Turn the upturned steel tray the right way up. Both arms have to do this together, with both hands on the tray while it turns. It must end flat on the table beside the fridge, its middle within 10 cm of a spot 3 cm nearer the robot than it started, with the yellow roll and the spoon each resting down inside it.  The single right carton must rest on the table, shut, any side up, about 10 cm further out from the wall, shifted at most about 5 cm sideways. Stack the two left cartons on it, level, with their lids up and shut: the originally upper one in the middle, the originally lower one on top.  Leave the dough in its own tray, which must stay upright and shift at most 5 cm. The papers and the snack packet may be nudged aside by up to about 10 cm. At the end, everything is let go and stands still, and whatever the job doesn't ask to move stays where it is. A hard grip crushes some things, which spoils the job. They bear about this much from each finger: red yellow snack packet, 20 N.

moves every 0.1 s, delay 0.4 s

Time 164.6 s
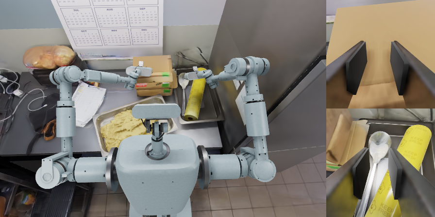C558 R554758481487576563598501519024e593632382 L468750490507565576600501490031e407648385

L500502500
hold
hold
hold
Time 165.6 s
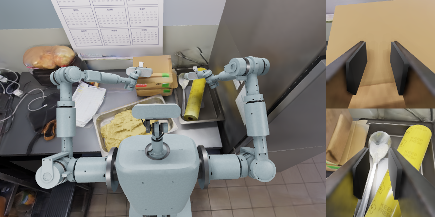C558 R554758481487576563598501519024e593632382 L466750488507565576600500490048e404646384

L477465475
L487480486
L497494498
hold
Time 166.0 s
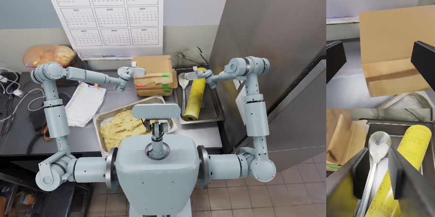C558 R554758481487576563598501519024e593632382 L456735476507564576600500490088e393635378

hold
hold
hold
hold
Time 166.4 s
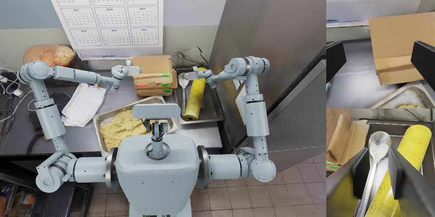C558 R554758481487576563598501519024e593632382 L453729473507564577600500491088e387629373

hold
hold
hold
hold
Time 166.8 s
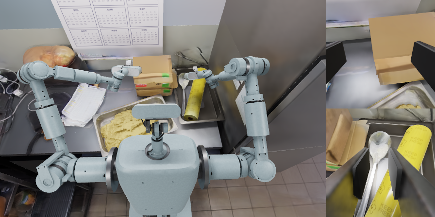C558 R554758481487576563598501519024e593632382 L453729473507564577600500491088e387629373

hold
hold
hold
hold
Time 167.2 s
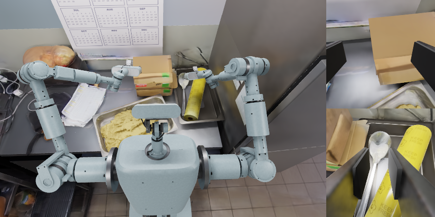C558 R554758481487576563598501519024e593632382 L453729473507564577600500491088e387629373

done
